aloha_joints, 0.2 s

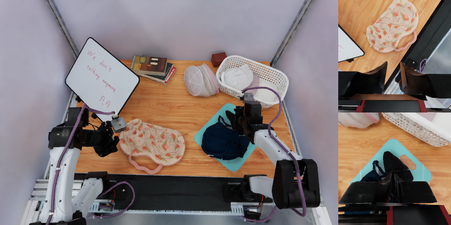R joints 4 70 33 -6 1 2, 319 -290 72, 73 2 -68, 2 -100 -1, 9. L joints 2 46 58 -80 34 55, 136 240 190, 32 -55 -77, -86 -51 1, 37. Camera -172 12 955, 51 2 -86, 2 -100 -1
[0.042, 0.808, 1.006, -1.394, 0.594, 0.965, 0.43, 0.061, 1.227, 0.584, -0.104, 0.022, 0.041, 0.11]

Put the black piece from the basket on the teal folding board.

[0.042, 0.808, 1.006, -1.394, 0.594, 0.965, 0.45, 0.050, 1.190, 0.553, -0.092, 0.018, 0.027, 0.00]
